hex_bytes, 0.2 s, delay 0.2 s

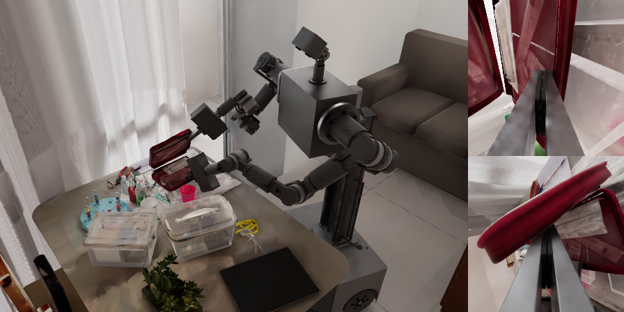R -198 951 1529, -76 61 -20, 59 79 16, 0. L -195 1068 1402, -57 60 56, 44 80 -42, 0. Camera 1120, 0 56 83, 100 0 0

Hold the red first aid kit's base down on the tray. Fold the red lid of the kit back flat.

9757BC8C277172173DFFF7FC7FE805800800800FFF
